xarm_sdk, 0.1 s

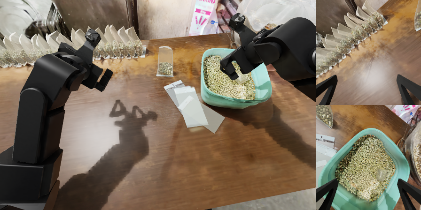R 562 -226 205, 59 0 -81, 49 -80 35, 99. L 551 228 187, 77 0 -63, -35 -84 -42, 99. Base. Camera 218 26 517, 50 -1 -87, -1 -100 1
right.set_servo_cartesian([561.5, -225.7, 205.4, 156.5, -28.2, 42.8])
right.set_gripper_position(844)
left.set_servo_cartesian([550.9, 227.9, 186.6, -146.6, -40.5, -45.5])
left.set_gripper_position(840)
base.move(0.0, 0.0, 0.0)

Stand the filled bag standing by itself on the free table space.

left.set_servo_cartesian([550.9, 228.0, 186.5, -146.7, -40.4, -45.5])
base.move(9.8, 1.0, -0.1)
